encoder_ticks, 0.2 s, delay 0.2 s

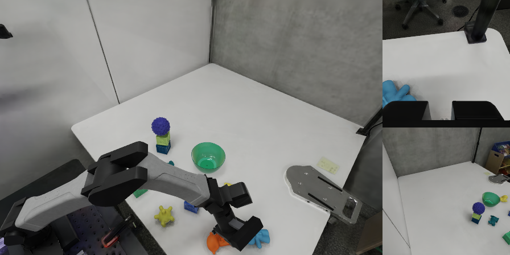R joints -37 152 109 -22 35 53, 401 -386 47, -6 -67 -74, -99 12 -4, 2. Camera 168 -418 741, 52 50 -69, 70 -71 1
1629,3779,3293,1803,2443,2651,2

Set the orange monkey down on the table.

1626,3791,3310,1816,2443,2656,0
